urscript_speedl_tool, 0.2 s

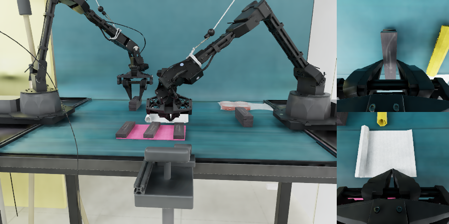R 8 250 943, 4 69 72, 100 0 -6, 0. L -144 221 1182, 1 100 0, 100 -1 -6, 32. Camera 265, 0 23 97, 100 0 0

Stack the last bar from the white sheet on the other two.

speedl(in_tool([0.000, 0.000, 0.000, 0.00, 0.00, 0.00]), a=5) # right
rq_move(255) # right
speedl(in_tool([-0.001, 0.003, -0.007, 0.02, 0.02, 0.04]), a=5) # left
rq_move(83) # left
